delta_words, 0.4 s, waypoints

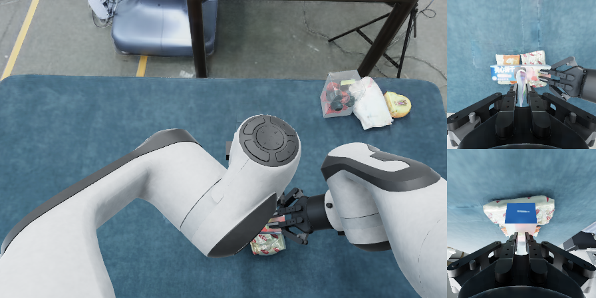R 130 779 147, -71 71 0, 1 1 -100, 15. L 54 650 149, 0 100 0, 100 0 1, 14. Camera 867, 1 92 39, 100 -1 0

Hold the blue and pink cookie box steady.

R down 3 ccw 1 open 1 L down 13 close 14
